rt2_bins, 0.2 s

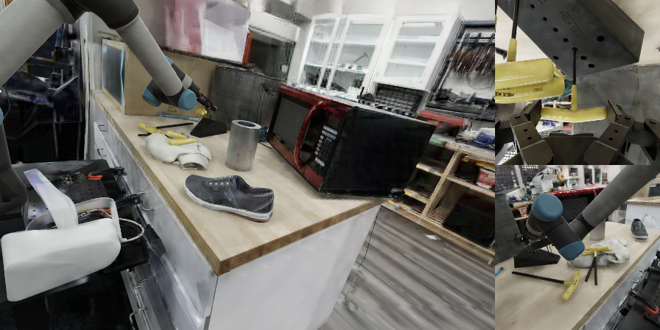R 733 348 119, 84 -6 -55, 6 100 -2, 76. Camera 136 -660 325, 62 69 -37, 78 -60 19

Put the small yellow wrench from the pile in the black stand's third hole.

0 128 128 127 128 128 128 149
